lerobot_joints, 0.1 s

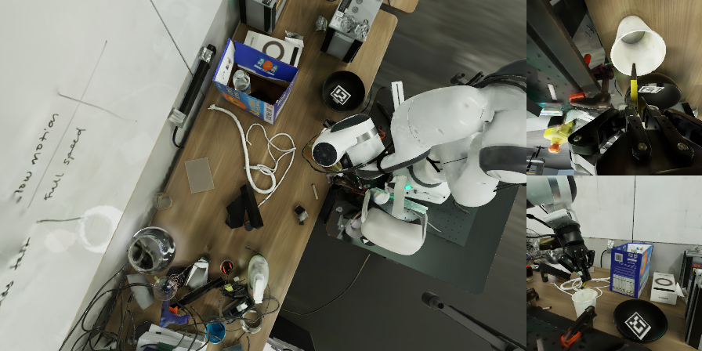R joints 38 -1 -28 -162 -44 137 154, 288 -31 189, -16 -49 -86, 96 -27 -2, 12. Camera 441 323 1407, 3 -7 -100, -91 -41 0
{"j1.pos": 37.5, "j2.pos": -0.8, "j3.pos": -28.1, "j4.pos": -161.8, "j5.pos": -44.3, "j6.pos": 136.9, "j7.pos": 154.2, "grip.pos": 13}

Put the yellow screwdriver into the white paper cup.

{"j1.pos": 37.3, "j2.pos": -1.9, "j3.pos": -28.3, "j4.pos": -162.2, "j5.pos": -44.8, "j6.pos": 139.2, "j7.pos": 153.7, "grip.pos": 0}
